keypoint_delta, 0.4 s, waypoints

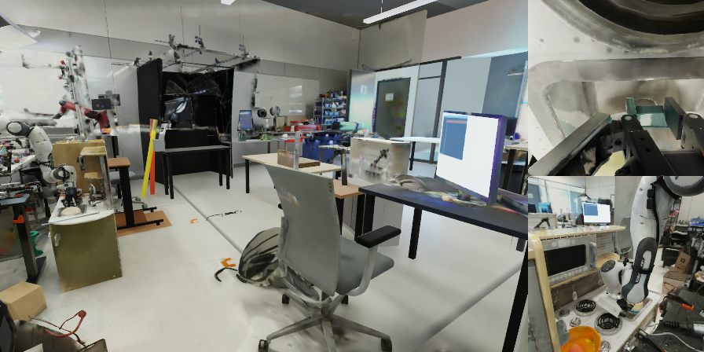R -1464 705 1937, 19 91 -36, 87 2 50, 31. Camera 691, 0 22 98, 100 0 0

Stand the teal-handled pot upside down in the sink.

R500521494515513545460512514
